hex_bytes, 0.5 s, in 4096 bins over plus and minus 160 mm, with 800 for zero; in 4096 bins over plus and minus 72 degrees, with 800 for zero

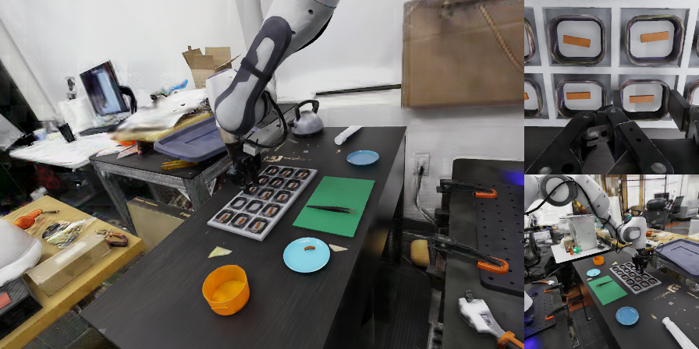R -129 423 729, 1 100 2, -54 2 -84, 48. Camera 450, -10 47 88, 98 22 0

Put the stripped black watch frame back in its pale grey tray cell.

80280A8357FD8047FEE7B
